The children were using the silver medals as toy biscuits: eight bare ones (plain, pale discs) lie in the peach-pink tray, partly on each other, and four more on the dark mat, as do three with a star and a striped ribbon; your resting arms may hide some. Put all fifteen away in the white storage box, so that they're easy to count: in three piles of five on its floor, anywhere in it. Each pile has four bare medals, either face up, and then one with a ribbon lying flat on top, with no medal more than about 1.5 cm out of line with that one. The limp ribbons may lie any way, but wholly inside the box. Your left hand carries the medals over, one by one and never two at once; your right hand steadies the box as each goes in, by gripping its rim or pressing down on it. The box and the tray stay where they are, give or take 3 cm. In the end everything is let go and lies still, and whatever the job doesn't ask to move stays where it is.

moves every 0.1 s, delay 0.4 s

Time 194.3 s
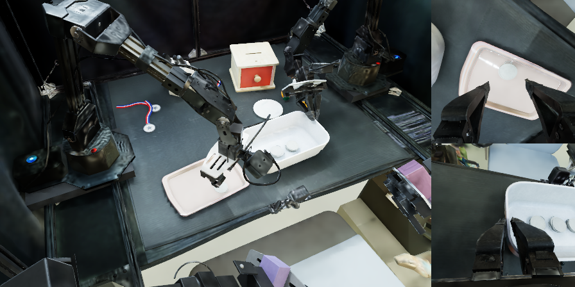C547 R578657413527551419412480458005 L507663364501600500446501416053

L495507501
L496505500
L498503500
hold
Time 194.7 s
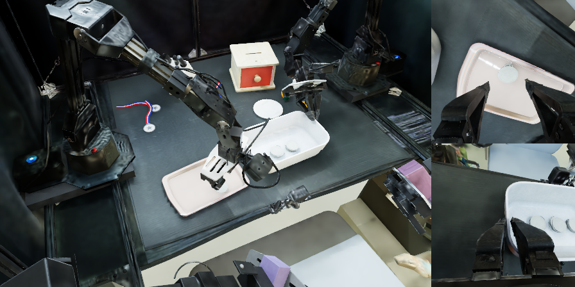C547 R578657413527551419412480458005 L507665364501600500446501416053

hold
hold
hold
hold
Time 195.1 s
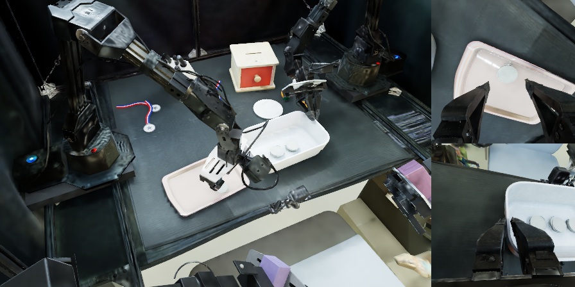C547 R578657413527551419412480458005 L506667364500600501446500416053

L499506499
L498511499
L499510499
L500509499
L500509498
L499508499
L500507499
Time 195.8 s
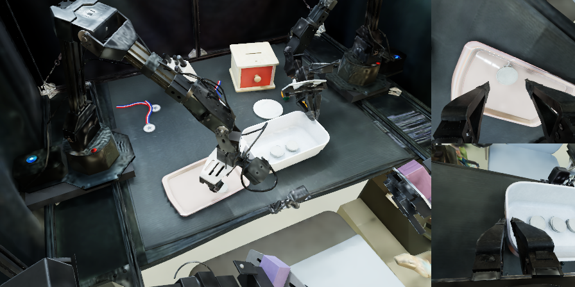C547 R578657413527551419412480458005 L506668364499600501446500416053

L500507498
L500506498
L500504499
L500502499500500500472
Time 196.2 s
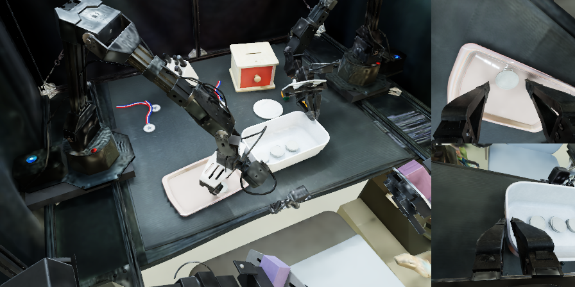C547 R578657413527551419412480458005 L506672364499600501447500415053

L500501499500501500472
L500501501500500500483
L501501501500500500490
L500501501500500500490
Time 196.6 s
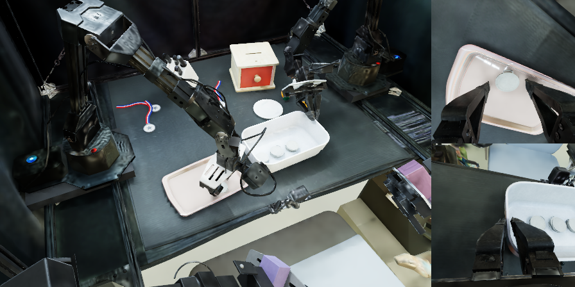C547 R578657413527551419412480458005 L506673364499600500447500415048

L500501501500500500490
hold
hold
hold
